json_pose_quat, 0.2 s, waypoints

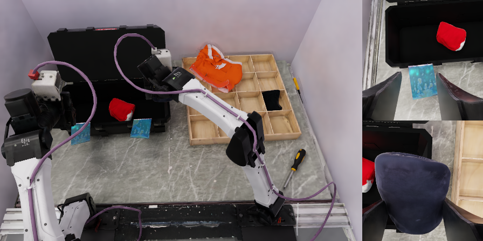R 407 55 201, 72 9 -68, 14 -99 1, 70. L 262 344 294, 87 0 -49, -1 -100 -1, 50. Camera -180 16 949, 52 -3 -85, -2 -100 2
{"right": {"position": [0.407, 0.055, 0.201], "rotation": [0.024, -0.916, -0.064, -0.396], "gripper": 0.070}, "left": {"position": [0.262, 0.344, 0.294], "rotation": [0.003, -0.862, 0.006, -0.507], "gripper": 0.050}}

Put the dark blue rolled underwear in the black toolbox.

{"right": {"position": [0.437, 0.111, 0.189], "rotation": [0.019, -0.870, -0.033, -0.492], "gripper": 0.063}, "left": {"position": [0.261, 0.344, 0.294], "rotation": [0.004, -0.862, 0.006, -0.507]}}
